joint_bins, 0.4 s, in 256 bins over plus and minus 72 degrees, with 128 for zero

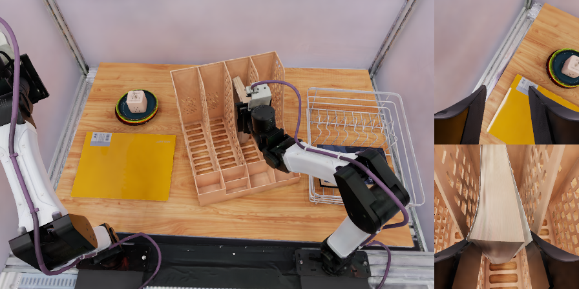R joints 37 93 50 26 21 6, 409 -71 167, 93 25 -27, 26 -97 0, 48. L joints 29 72 91 -44 1 0, 312 474 376, 79 42 -44, 47 -88 1, 45. Camera -189 -7 953, 52 3 -85, 3 -100 -2

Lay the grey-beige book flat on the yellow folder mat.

128 135 125 137 128 128 141 128 128 128 128 128 128 136
